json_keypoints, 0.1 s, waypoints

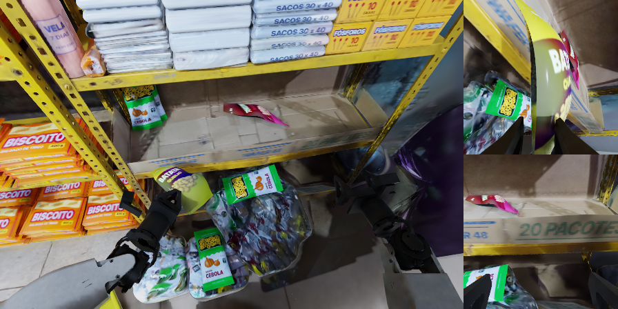R 495 -273 638, 97 17 -17, 18 -98 0, 84. L 445 208 622, 90 -25 -35, 21 -45 87, 26. Base. Camera 164 59 1182, 60 0 -80, 0 -100 0
{"right": {"points": [378.2, -294.2, 658.7, 485.4, -222.1, 638.0, 503.7, -324.8, 638.0]}, "left": {"points": [337.1, 238.8, 663.9, 450.1, 198.0, 641.6, 440.3, 218.7, 601.7]}, "base": [0.0, 0.0, 0.000]}

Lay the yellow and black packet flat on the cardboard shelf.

{"right": {"points": [377.9, -293.8, 657.1, 485.5, -221.9, 637.7, 503.5, -324.9, 637.9]}, "left": {"points": [355.0, 218.0, 667.5, 467.8, 177.6, 645.4, 459.2, 195.6, 608.4]}, "base": [-0.1, 0.1, 0.001]}
